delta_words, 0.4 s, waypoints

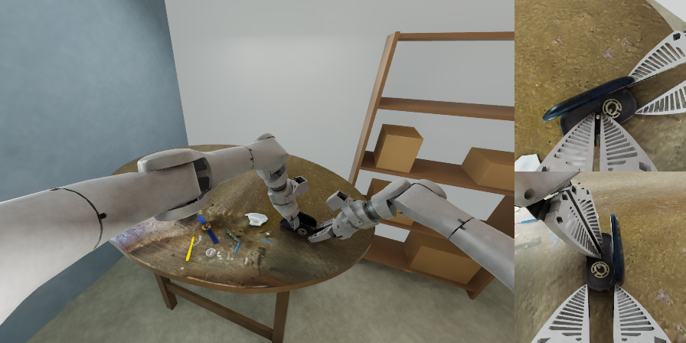R 222 591 556, -49 80 35, 59 0 81, 41. L 151 584 595, 32 93 20, 50 1 -87, 6. Base. Camera 609, 1 50 87, 100 -1 0

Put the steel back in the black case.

R tipaway 0 close 6 L left 2 up 11 near 3 tipaway 0 open 14 B500500500
